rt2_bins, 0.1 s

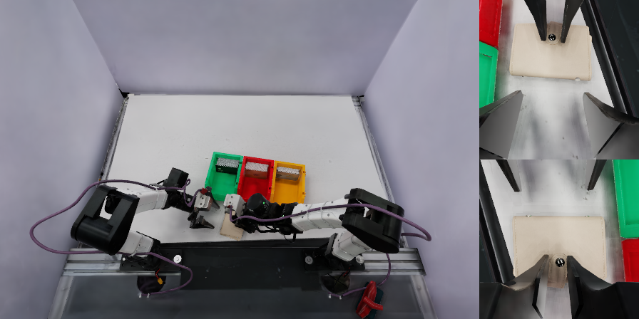R 128 17 34, 20 73 -66, 97 -26 1, 19. L 145 101 40, -19 -89 -41, -98 20 2, 69. Camera -169 17 957, 52 -1 -86, 0 -100 1

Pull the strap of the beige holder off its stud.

0 128 128 131 132 128 127 233 128 128 131 125 128 127 60
